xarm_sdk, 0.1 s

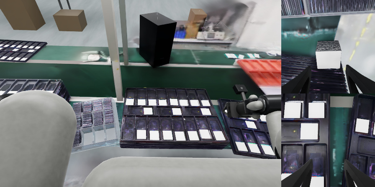R 469 -382 115, 53 0 -85, 0 -100 0, 47. L 374 477 27, -1 7 -100, -98 -21 -1, 51. Base. Camera 62 56 656, 69 -1 -73, 1 -100 2
right.set_servo_cartesian([468.6, -381.8, 115.1, 179.8, -31.7, 0.2])
right.set_gripper_position(444)
left.set_servo_cartesian([374.0, 476.8, 26.9, -179.5, 3.9, -78.1])
left.set_gripper_position(486)
base.move(0.0, 0.0, 0.0)

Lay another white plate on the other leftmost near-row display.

right.set_servo_cartesian([468.5, -381.8, 115.1, 179.8, -31.8, 0.2])
right.set_gripper_position(454)
left.set_servo_cartesian([374.3, 476.9, 21.4, -179.5, 3.9, -78.1])
left.set_gripper_position(496)
